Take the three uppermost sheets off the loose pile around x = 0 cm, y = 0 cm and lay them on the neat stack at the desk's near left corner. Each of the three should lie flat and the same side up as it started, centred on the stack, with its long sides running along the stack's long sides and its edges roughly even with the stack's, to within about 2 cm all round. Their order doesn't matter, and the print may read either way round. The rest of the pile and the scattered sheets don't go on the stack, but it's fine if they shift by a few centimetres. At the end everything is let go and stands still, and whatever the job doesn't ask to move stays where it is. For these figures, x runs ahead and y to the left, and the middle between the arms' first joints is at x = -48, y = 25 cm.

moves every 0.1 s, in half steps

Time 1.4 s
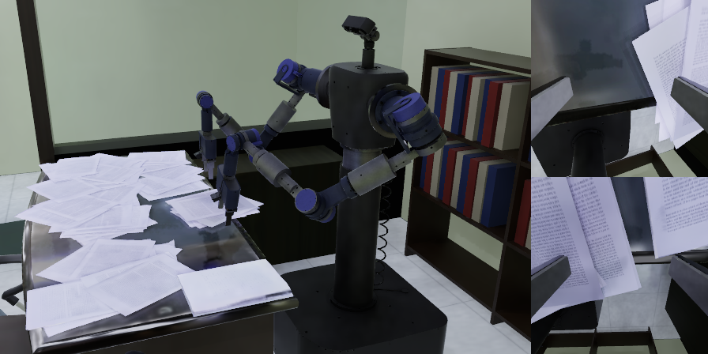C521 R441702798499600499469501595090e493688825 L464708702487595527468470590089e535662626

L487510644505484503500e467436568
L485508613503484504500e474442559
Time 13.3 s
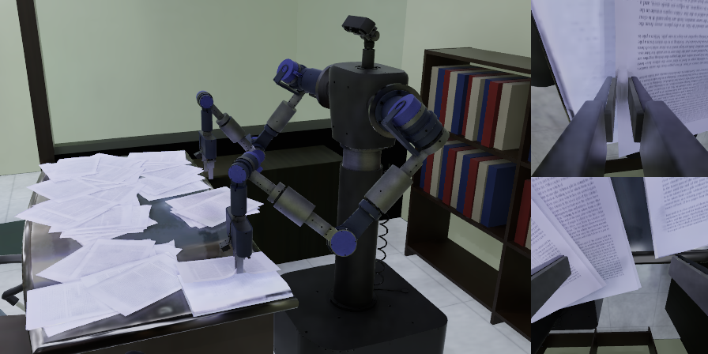C521 R441702798499600499469501595090e493688825 L484708599499600507471493595010e557676585

L562502379494488499491e552520465
L539502430494492499491e531512481
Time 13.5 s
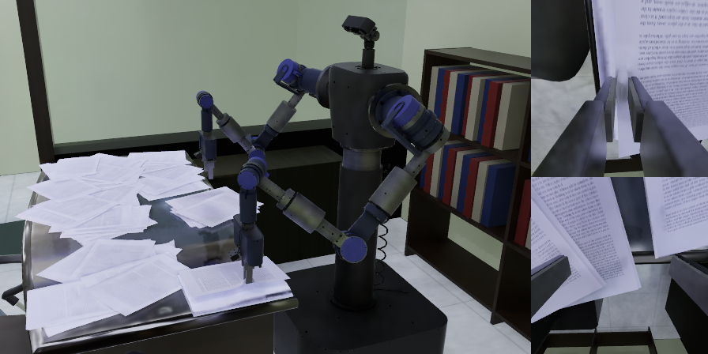C521 R441702798499600499469501595090e493688825 L490708588499600504467495594010e562678582

L514500476e511504492
L502500497
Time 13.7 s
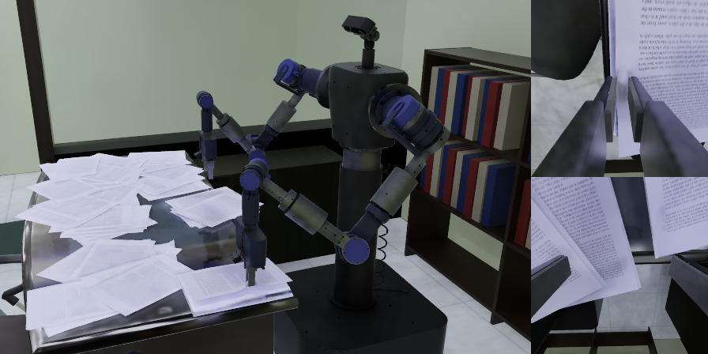C521 R441702798499600499469501595090e493688825 L491708586499600503466497594010e563678581

hold
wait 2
L498512499
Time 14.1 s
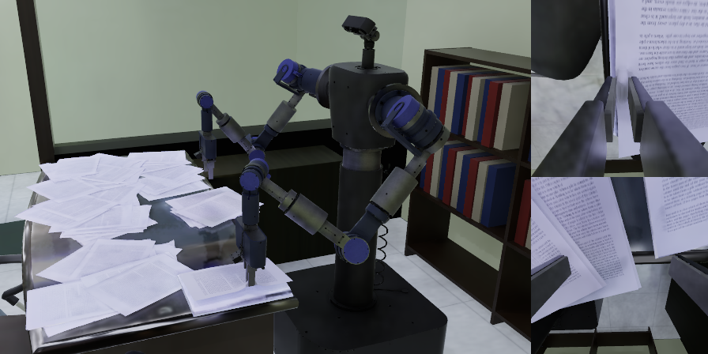C521 R441702798499600499469501595090e493688825 L491708586499600503466497594010e563678581

L498524499
L500528500
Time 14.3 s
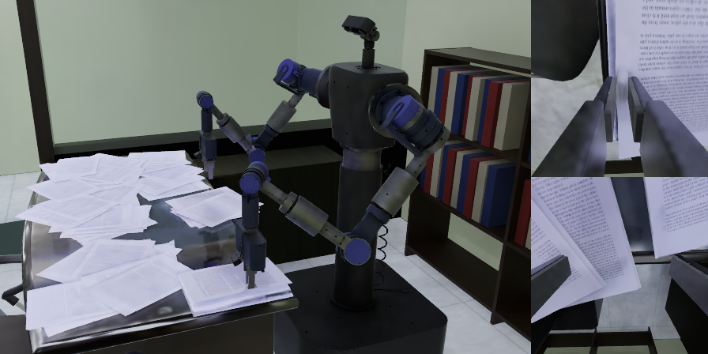C521 R441702798499600499469501595090e493688825 L491711586499600504466496594010e565679581

L500528500
L498526499
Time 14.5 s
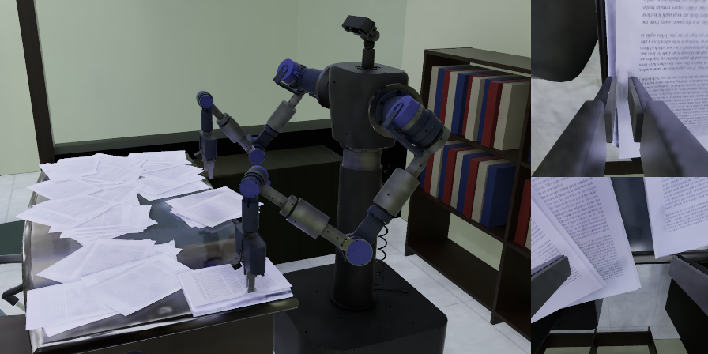C521 R441702798499600499469501595090e493688825 L491714586499600503466496594010e566680581

L498524499
L500514500500500500514
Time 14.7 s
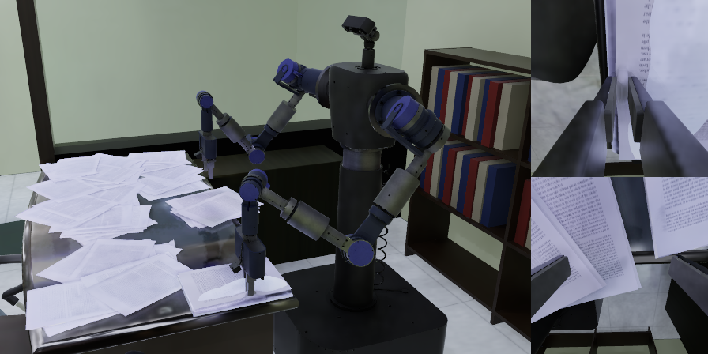C521 R441702798499600499469501595090e493688825 L491716586499600503466496594014e567680582

L500504500500502500510
hold
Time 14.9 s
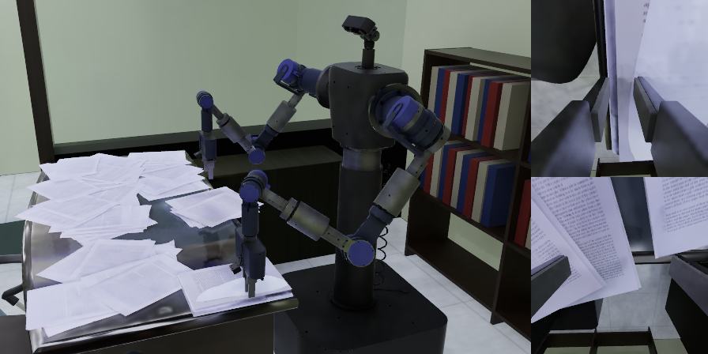C521 R441702798499600499469501595090e493688825 L491716586499600503467496594020e567681582

hold
hold
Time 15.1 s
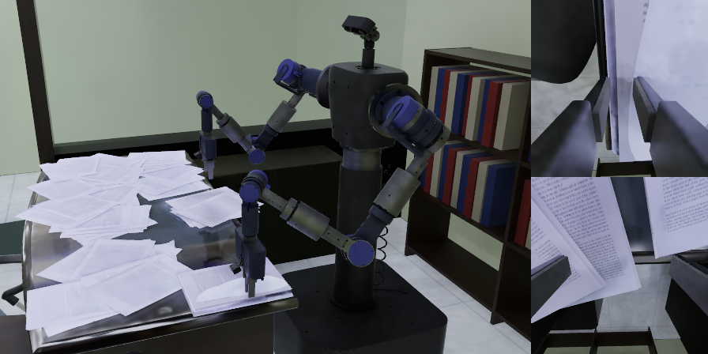C521 R441702798499600499469501595090e493688825 L491716586499600503467497594020e567681582

hold
hold
L500476500
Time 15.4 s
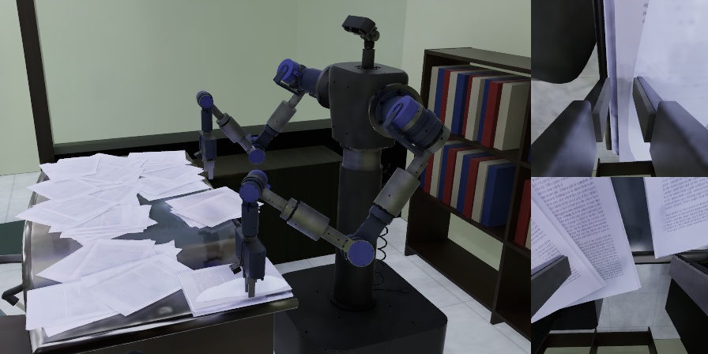C521 R441702798499600499469501595090e493688825 L491716586500600503467497594020e566680581

L500452500
L495420509
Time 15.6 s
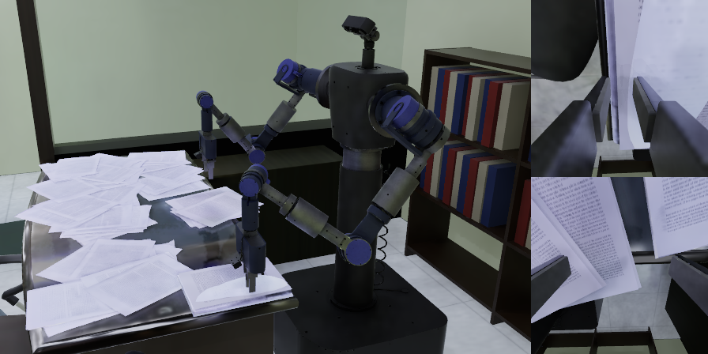C521 R441702798499600499469501595090e493688825 L491710586500600503467497594020e563679582

L492396518
L493436512
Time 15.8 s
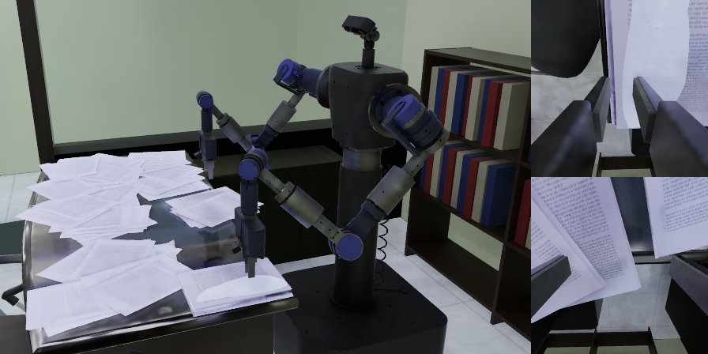C521 R441702798499600499469501595090e493688825 L490700588499600503467497594020e558676582

L495484504
hold
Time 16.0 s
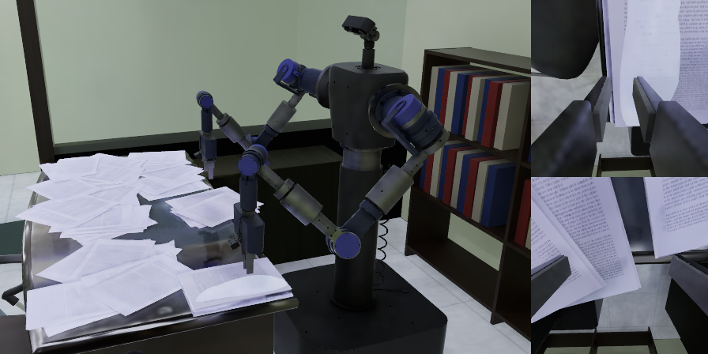C521 R441702798499600499469501595090e493688825 L490698588499600503467497595020e557675582

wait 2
L496502507e499500502
L484504528502498501500e492498510
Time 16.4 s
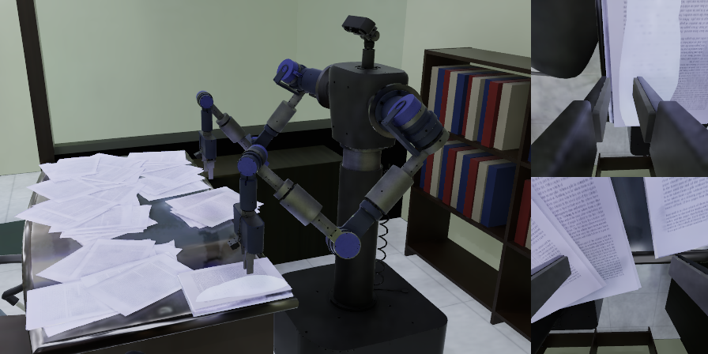C521 R441702798499600499469501595090e493688825 L489699589499600503467497594020e557675583

L470508559503496502500e484496521
L456512588503496502500e474494531
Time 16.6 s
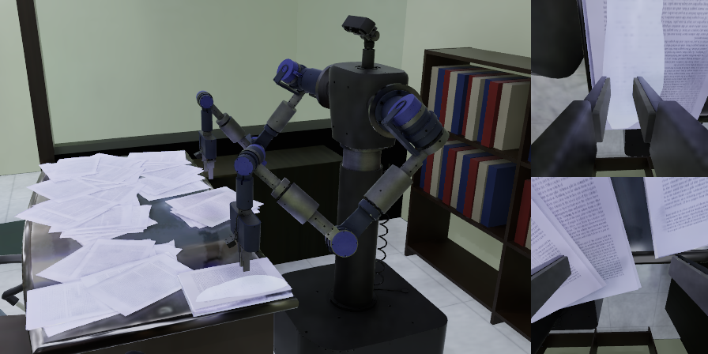C521 R441702798499600499469501595090e493688825 L485701597499600505465495593020e555674585

L446514614504496505500e467490539
L444514638506494506500e463486546
